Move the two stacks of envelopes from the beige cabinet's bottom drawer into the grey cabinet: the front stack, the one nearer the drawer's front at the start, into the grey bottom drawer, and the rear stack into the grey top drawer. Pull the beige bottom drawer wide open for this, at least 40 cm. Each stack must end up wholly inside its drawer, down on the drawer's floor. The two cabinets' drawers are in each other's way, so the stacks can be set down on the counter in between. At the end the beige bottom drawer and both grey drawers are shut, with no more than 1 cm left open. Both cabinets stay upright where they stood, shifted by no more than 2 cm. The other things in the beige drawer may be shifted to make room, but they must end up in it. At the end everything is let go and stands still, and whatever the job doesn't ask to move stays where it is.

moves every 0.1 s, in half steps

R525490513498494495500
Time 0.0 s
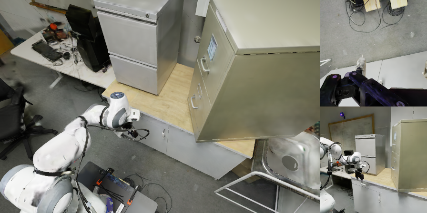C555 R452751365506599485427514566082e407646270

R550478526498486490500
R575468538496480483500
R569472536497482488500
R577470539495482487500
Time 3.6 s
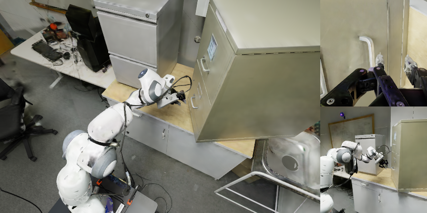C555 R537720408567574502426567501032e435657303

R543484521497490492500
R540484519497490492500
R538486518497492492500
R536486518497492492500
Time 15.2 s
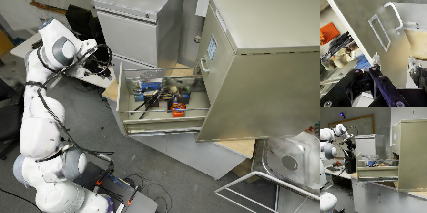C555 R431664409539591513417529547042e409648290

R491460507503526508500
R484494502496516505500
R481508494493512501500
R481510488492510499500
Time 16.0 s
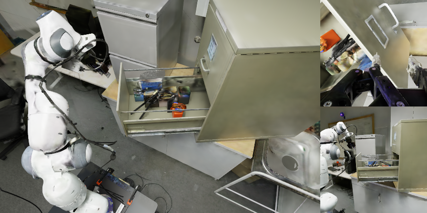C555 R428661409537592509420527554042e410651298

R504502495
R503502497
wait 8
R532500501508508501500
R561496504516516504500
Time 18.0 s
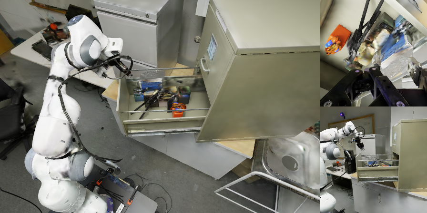C555 R459661412538591518437510577042e415649292

R576518521523526512500
R572520524521524511500
R573522529521524513500
R574526536519524512500
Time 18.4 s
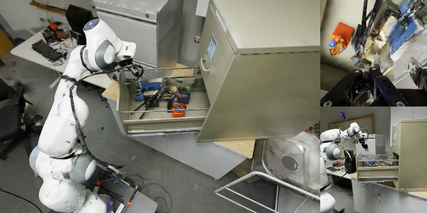C555 R473664414537590521448502585042e418649293

R574528540519522512500
R574530547519522512500
R575530549518522514500
R572528550518522514500
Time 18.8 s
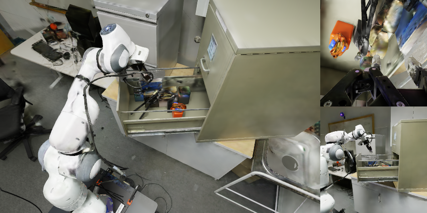C555 R485670417537590521459495591042e422651297

R572528555516522513500
R573530559516522513500
R566528559514520513500
R547518553513514510500
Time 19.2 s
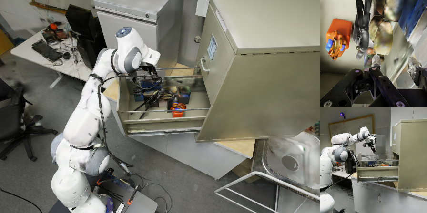C555 R497676421536591520470491595042e428655303

R540514550513512510500
R531510546511510509500
R528508542511508509500
R525508539509508508500
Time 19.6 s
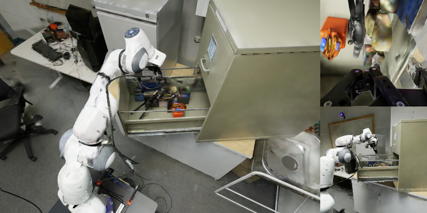C555 R503679425535591521476488596042e431659308

R520506535509506508500
R515504530508506508500
R511504526507504509500
R508504523507504509500
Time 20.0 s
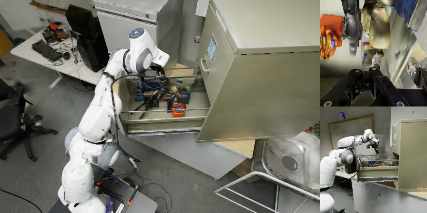C555 R507681427535591521478486597042e434661311

R507504520505504509500
R505504519505504509500
R501502518505504509500
R496500516503502508500
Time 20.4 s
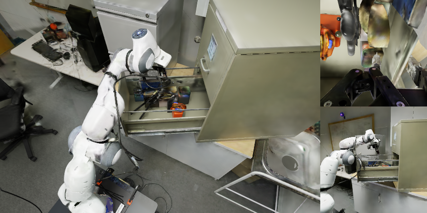C555 R509682428535591521480485597042e435663313

R492498514504502506500
R490496513504500506500
R488496512504500506500
R489496511504500506500
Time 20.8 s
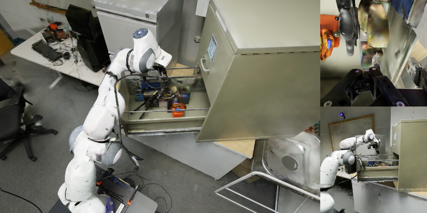C555 R509681429534592522481484597042e436664314

R490498509
R492500508
R496500505
R497500503
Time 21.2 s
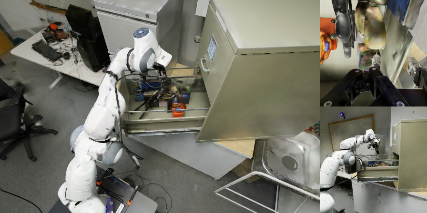C555 R508681430532592523481482597042e436665315

hold
hold
hold
hold
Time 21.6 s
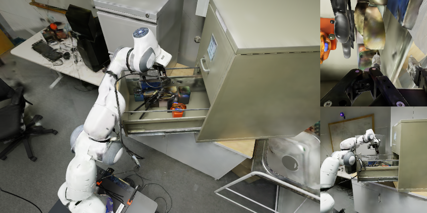C555 R507681430532592523481482597042e436665315

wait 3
R509528499497500503500
R520558500492502503500
R525578502490502504500
R530594502489502506500
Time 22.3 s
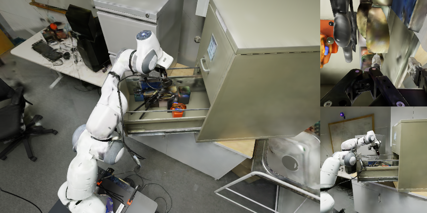C555 R510688430530593519483486597042e438666316

R530596502489500506500
R530590502491500507500
R530588502494498504500
R530582502
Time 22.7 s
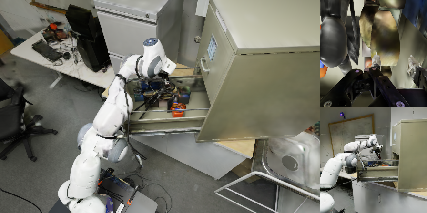C555 R513702430528595513484491598042e440670319

R525566502
R522552500
R518542499
R512528498504496500528
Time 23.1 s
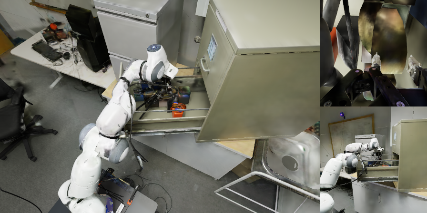C555 R516710431527595512484492598043e441670319

R508516497504496500528
R504508495504496500525
R502502494503496499516
R501500494503496499507
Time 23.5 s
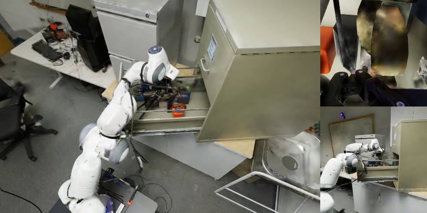C555 R517712431527595514484491598070e441670318

R499500493
R497502492
R496504494
R496504498
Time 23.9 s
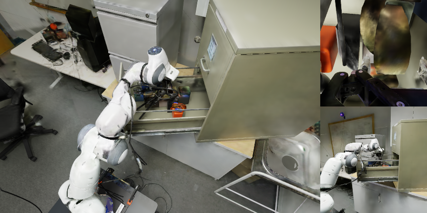C555 R517712430528595514483490598070e441668317

R497504501
R498502504
hold
R505512504
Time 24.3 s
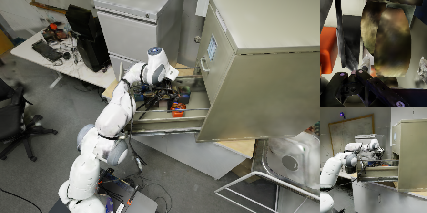C555 R517712430527595514483490598070e441668316

R509520504
R512526503
R510524502
R509522504
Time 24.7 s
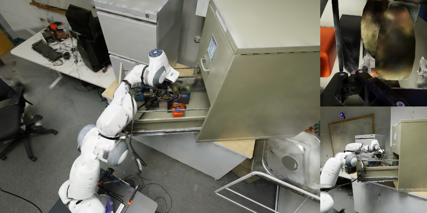C555 R518715430527595514482490598070e441668316

R507520503
R507520503
R509522504
R507516503
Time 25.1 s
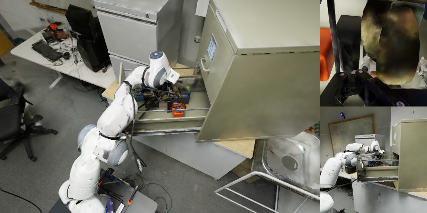C555 R518718430527595514482490598070e441668316

R507510503
R505506504
R505504504
R505502504
R505502504
R505502504
R505502504
R505502504
R505502504
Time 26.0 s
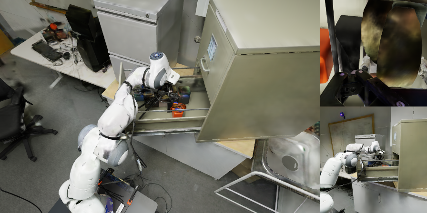C555 R518719430527595514482490598070e442668316

R505500504
R503498503
R503498503
R503496503
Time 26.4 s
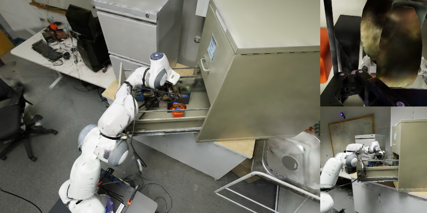C555 R519719430527595515482490598070e442668316

hold
hold
hold
hold
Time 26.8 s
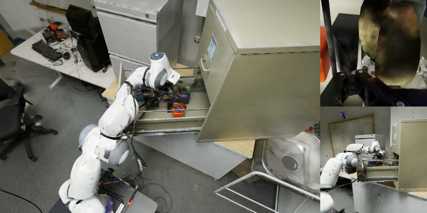C555 R519719431527595515482490598070e442669316

hold
R497500497
R497500497498502499460
R497500497498502499460
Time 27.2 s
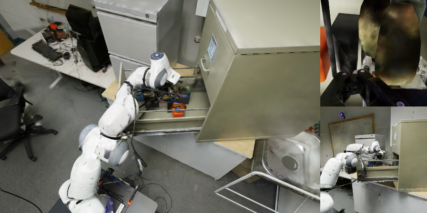C555 R519719431527595515482490598062e442669317

R497500497498502499460
R496502498498502499460
R496504498500500500460
R496504498500500500460
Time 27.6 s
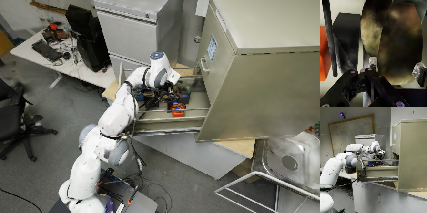C555 R519719431527595515483490598051e442669317

R496504498500500500460
R496504498
R496504498
R496504498
R496504498
R496496498
R496488498
R496468498500500496490
R496448498501500494490
R497410497500500489490
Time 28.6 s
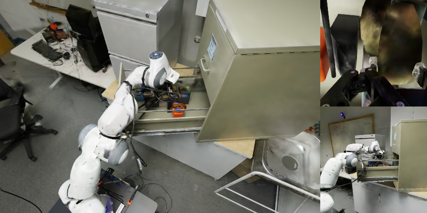C555 R518718431528595515482490598050e441669317

R501376494500502485490
R499346491504502480490
R495332491506502476490
R489332491510502476490
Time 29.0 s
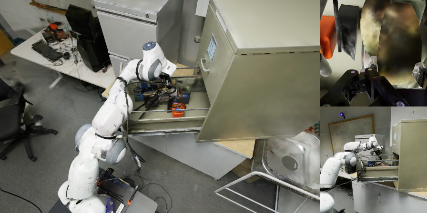C555 R516701432536592516481490598050e438667317

R487334490512504472490
R477342473510500476490
R468348454508496477490
R456350446509492480490
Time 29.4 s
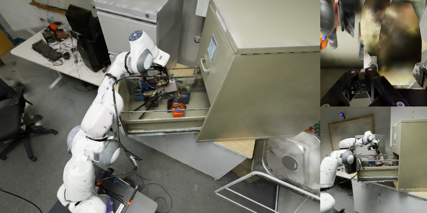C555 R511680431545587522479487597050e433662313

R445352446509490480490
R432356460509488480490
R425362477509484478490
R419370500511482479490
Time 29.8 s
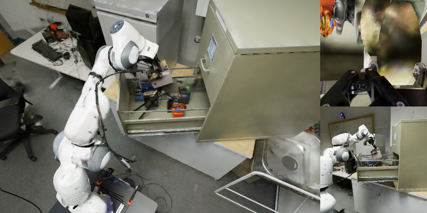C555 R500661427550582529473483595050e427656306

R419376517513482479490
R445410516509486484490
R476438509507492488490
R503458503504496491490
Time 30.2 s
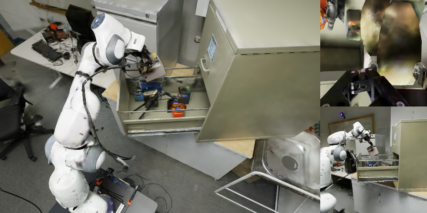C555 R489651429552578535466481592050e423654303

R517468501503498493490
R518468499503498493490
R517470501503498493490
R514472502504498495490
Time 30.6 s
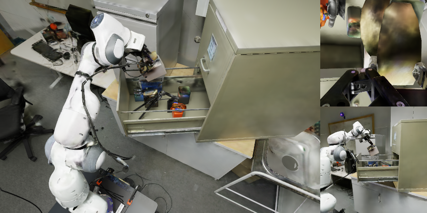C555 R490649429553577535466481592050e423654303

R512478503
R507488505
R503496508
R501502507
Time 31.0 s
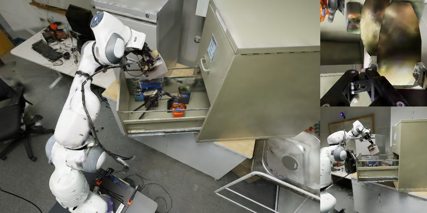C555 R491647429554576537465480592050e423654303

R499502506
hold
hold
hold
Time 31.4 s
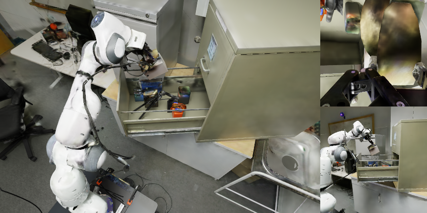C555 R491647430554576537465480592050e423654304

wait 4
R461472494502492501490
R421440490506486501490
R384418487508480501490
R358410481509476504490
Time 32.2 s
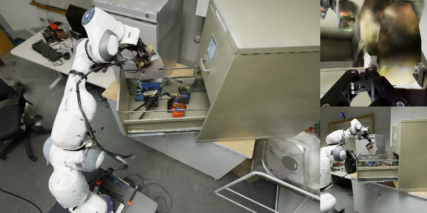C555 R482639430552573544458477588050e421653302

R361430480506478507490
R375452482503482508490
R391470486501484509490
R420486490499488508490
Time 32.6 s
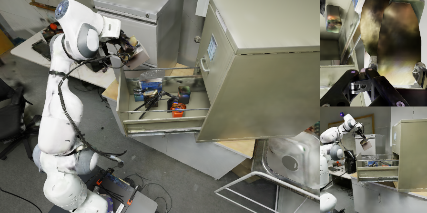C555 R465628429547571551450474583050e417651299

R420494494498488510490
R414498498498486510490
R400498499497486512490
R413500495496488509490
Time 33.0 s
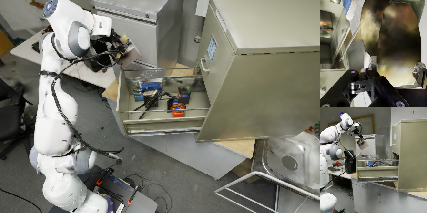C555 R453627431543572555445472579050e415651298

R410508496495488511490
R409516500495490511490
R401524503493488512490
R416522503495492511490
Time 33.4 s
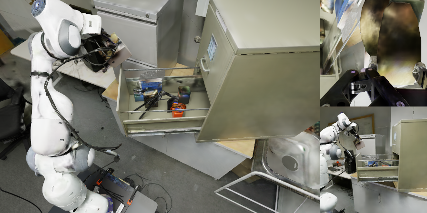C555 R441627432538573556440473576050e413651298

R416532508493494512490
R417544512492494514490
R410554518491494516490
R424548515494496515490
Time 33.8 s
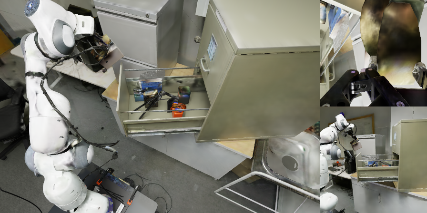C555 R430631435533576556437473573050e412651300

R426554516492498514490
R426562514490498513490
R420570518490498513490
R432562512490498513490
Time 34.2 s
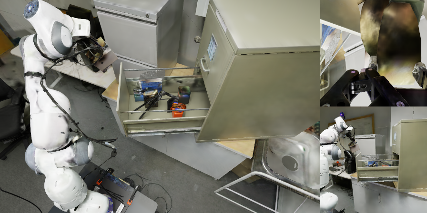C555 R421638438529579555435474572050e411652302

R437568515490498513490
R441574516490498513490
R441584521490498513490
R448572519491498511490
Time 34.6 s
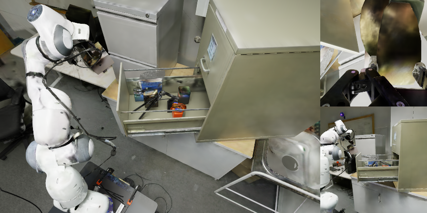C555 R414648442525582551434476571050e410653304

R454576522493498510490
R457580523492498509490
R459590526492498509490
R463576521493500510490
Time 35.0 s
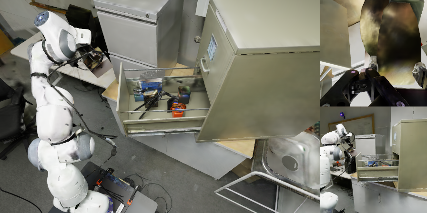C555 R410659446522585548432478570050e410654306

R467580521493500510490
R472584521492500509490
R475592522492500509490
R478578517492500508490
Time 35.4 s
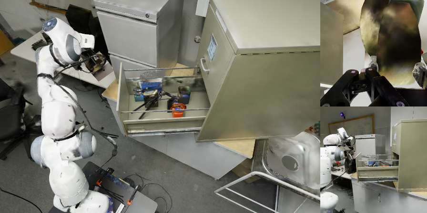C555 R408670451520587546430480569050e411656309

R483582519492500508490
R488586517492500508490
R493592521491500507490
R496578516492500508490
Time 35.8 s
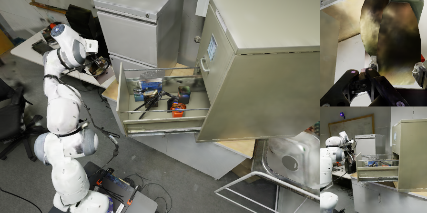C555 R408682455519589542429482569050e412657312

R502580516492500508490
R508582517491500507490
R510590517490498504490
R507576514491498505490
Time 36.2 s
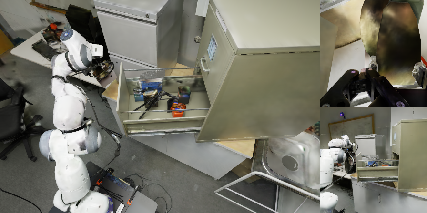C555 R410693459517590539429484569049e413660316

R508580517491498505490
R511582515492498503490
R513590516490496502490
R510576513492498503490
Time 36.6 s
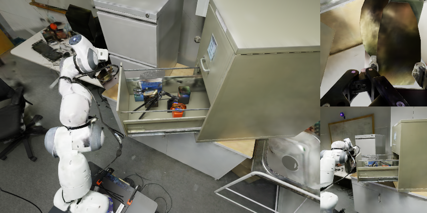C555 R412705462516592536428486568049e414663320

R512578514492498503490
R513580516492498503490
R514588519491496501490
R511574515493498501490
